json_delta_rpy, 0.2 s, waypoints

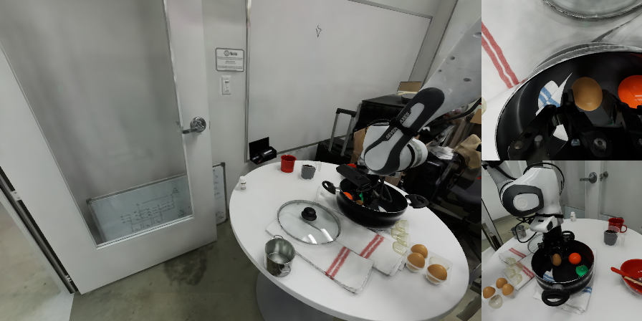R 550 -68 63, -5 -2 -100, 91 -42 -4, 39. Camera 334 707 582, 72 -53 -45, -59 -81 1

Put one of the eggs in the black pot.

{"arm": {"position": {"x": 12.6, "y": 8.3, "z": -13.6}, "rotation": {"roll": 1.3, "pitch": -2.4, "yaw": 0.5}, "grip": 0.00}}
